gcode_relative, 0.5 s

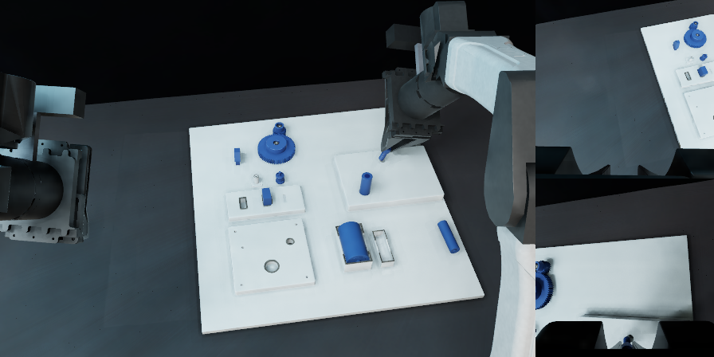R 476 -273 55, 49 21 -85, -1 -97 -24, 10. L 297 169 178, 59 -16 -79, -26 -97 0, 30. Camera -112 -3 708, 64 -9 -76, -15 -99 -2

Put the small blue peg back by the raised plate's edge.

T1 G91 G1 X0.1 Y0.5 Z-1.7 A0.0 B0.0 C0.0 S0.0
